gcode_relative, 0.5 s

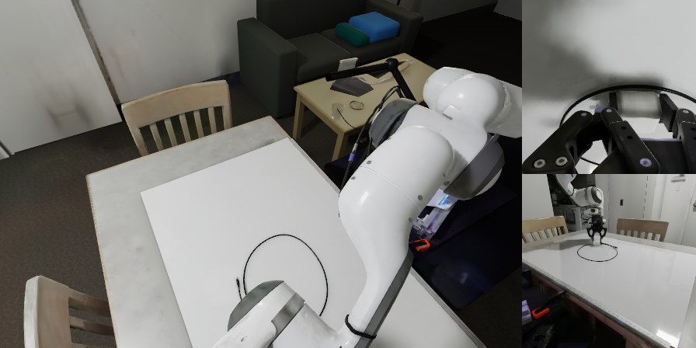R 647 128 24, -37 -26 -89, 58 -81 0, 46. Camera 759 296 788, -32 -60 -74, -88 47 0

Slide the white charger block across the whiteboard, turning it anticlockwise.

G91 G1 X0.5 Y0.3 Z2.9 A0.0 B0.0 C0.0 S6.2
